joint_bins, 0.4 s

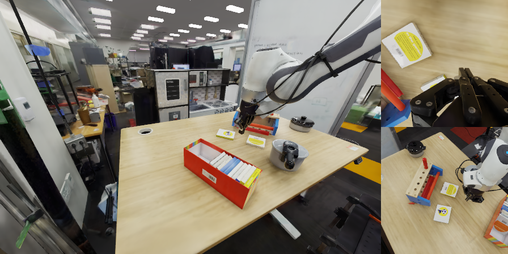R joints 9 13 8 -119 -15 138 23, 591 150 108, 15 -11 -98, -4 99 -12, 5. Camera 241 647 406, 77 -46 -45, -50 -86 2

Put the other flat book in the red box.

124 138 119 138 143 122 161 10
